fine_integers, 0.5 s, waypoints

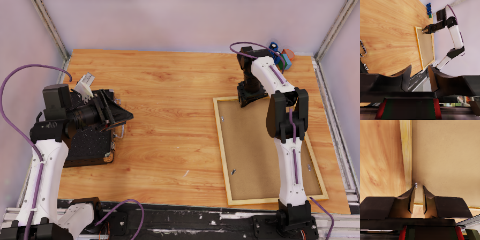R 470 -213 29, 4 -21 -98, -99 -16 -1, 22. L 256 196 253, 59 -69 -43, -14 -61 78, 51. Camera -171 12 950, 51 3 -86, 2 -100 -2
47012,-21346,2851,22884,-19410,2556,2221,25560,19640,25291,20952,1956,7649,5065

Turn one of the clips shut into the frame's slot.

47495,-21171,3055,22931,-19480,2587,464,25560,19641,25288,20953,1956,7649,5072
